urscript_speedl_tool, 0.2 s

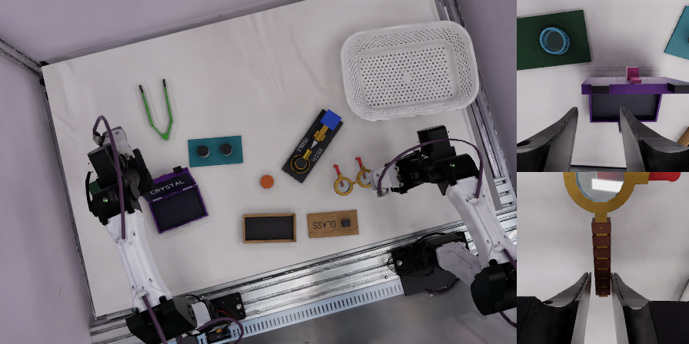R 354 1236 117, -46 89 3, -29 -18 94, 15. L -286 1161 80, -13 93 34, 93 0 36, 40. Camera 1322, 0 100 9, 100 0 0

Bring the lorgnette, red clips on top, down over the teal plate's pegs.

speedl(in_tool([0.094, 0.007, 0.010, -0.08, 0.36, 0.58]), a=5) # right
rq_move(255) # right
speedl(in_tool([0.000, 0.000, 0.000, 0.00, 0.00, 0.00]), a=5) # left
rq_move(136) # left
